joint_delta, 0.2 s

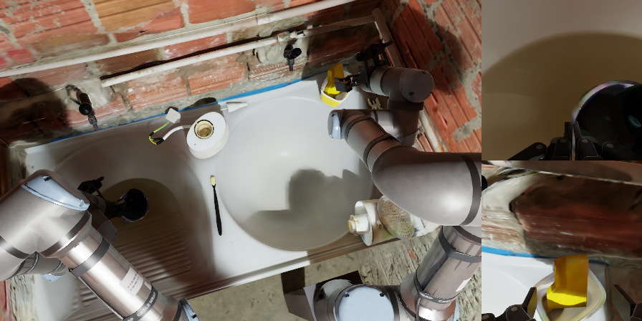R joints -106 -118 -114 -3 107 -23, 631 -514 139, 62 12 -78, 20 -98 1, 84. L joints -63 -145 -119 -8 81 11, 499 324 -202, 3 -17 -98, 27 -95 18, 5. Camera 118 -20 1201, 30 -9 -95, -28 -96 0

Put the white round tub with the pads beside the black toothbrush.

R500500500500500500501 L500518494488499500495
